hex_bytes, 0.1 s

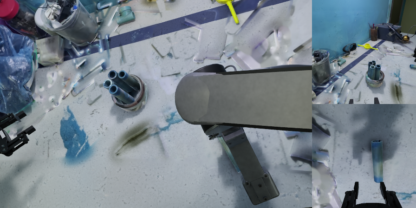R -52 621 124, -2 100 8, -94 0 -33, 44. L -502 524 145, 70 36 61, 65 0 -76, 43. Camera 685, -32 91 28, 94 33 0

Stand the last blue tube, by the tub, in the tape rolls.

81B7F98197E27A1739612800800800800800800617
